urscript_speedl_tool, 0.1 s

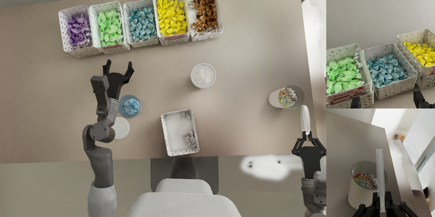R 394 668 -72, 2 22 97, 93 -35 6, 7. L -231 669 172, 12 27 96, 99 -2 -12, 72. Camera 860, -11 99 2, 99 11 0

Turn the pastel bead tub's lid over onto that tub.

speedl(in_tool([0.008, 0.002, 0.090, 0.02, 0.02, -0.75]), a=5) # right
rq_move(255) # right
speedl(in_tool([0.000, 0.000, 0.000, 0.00, 0.00, 0.00]), a=5) # left
rq_move(0) # left
